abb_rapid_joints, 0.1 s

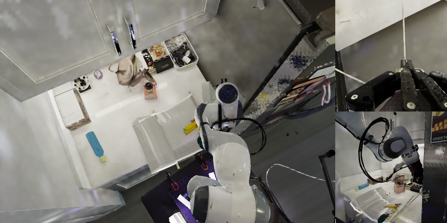R joints -53 -23 12 -153 -7 157 83, 364 -339 210, 25 -38 -89, 81 -42 41, 3. Camera 92 186 1379, 28 -19 -94, -56 -83 0
MoveAbsJ [-53.1,-23.5,12.0,-153.2,-7.1,156.8,83.3], vmax, fine, tool0;
g_MoveTo 2.9;

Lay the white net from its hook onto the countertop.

MoveAbsJ [-55.3,-20.7,13.0,-157.2,-9.7,165.5,84.8], vmax, fine, tool0;
g_MoveTo 0.0;
